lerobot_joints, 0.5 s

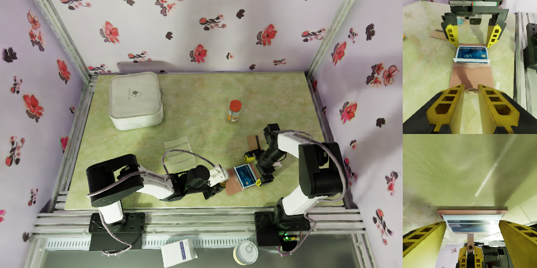R joints 5 91 41 -47 -24 73, 195 -218 22, -15 39 -91, -93 -36 0, 86. L joints -71 101 34 33 -1 -1, 148 -86 48, 30 -76 -57, -93 -36 0, 20. Camera -170 0 972, 50 -1 -87, -1 -100 0
{"right_j1.pos": 5.0, "right_j2.pos": 91.2, "right_j3.pos": 41.4, "right_j4.pos": -47.1, "right_j5.pos": -23.9, "right_j6.pos": 73.0, "right_grip.pos": 93, "left_j1.pos": -71.1, "left_j2.pos": 100.9, "left_j3.pos": 33.8, "left_j4.pos": 32.5, "left_j5.pos": -0.7, "left_j6.pos": -0.5, "left_grip.pos": 22}

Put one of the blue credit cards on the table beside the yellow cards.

{"right_j1.pos": 5.0, "right_j2.pos": 90.9, "right_j3.pos": 41.1, "right_j4.pos": -46.9, "right_j5.pos": -22.5, "right_j6.pos": 72.9, "right_grip.pos": 94, "left_j1.pos": -70.9, "left_j2.pos": 97.1, "left_j3.pos": 31.5, "left_j4.pos": 26.1, "left_j5.pos": -0.4, "left_j6.pos": -0.4, "left_grip.pos": 20}
